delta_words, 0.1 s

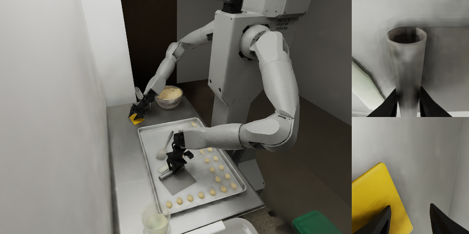R -322 854 1201, -65 74 -18, -72 -67 -19, 45. L -16 861 715, -22 96 -15, 56 0 -83, 25. Camera 883, 0 58 82, 100 0 0

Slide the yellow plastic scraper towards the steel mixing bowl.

R right 1 down 2 tipright 1 L right 1 up 10 tipaway 0 open 18
